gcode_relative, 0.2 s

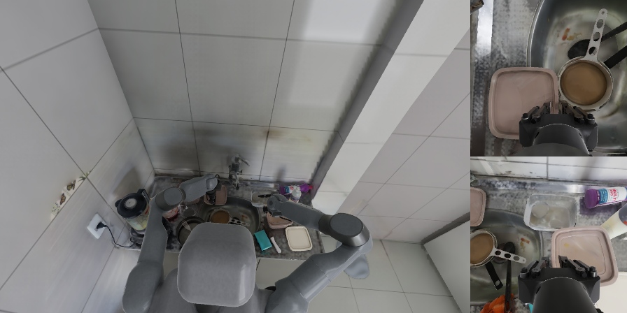R 532 -262 266, 36 2 -93, 9 -100 1, 23. L 638 95 143, 10 -9 -99, -99 -7 -10, 23. Camera -97 -69 1400, 69 3 -72, 7 -100 3

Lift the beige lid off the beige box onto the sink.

T1 G91 G1 X0.0 Y0.0 Z0.0 A0.0 B0.0 C0.0 S24.4
T2 G91 G1 X-0.4 Y-0.2 Z0.1 A0.1 B-0.1 C0.1 S28.0
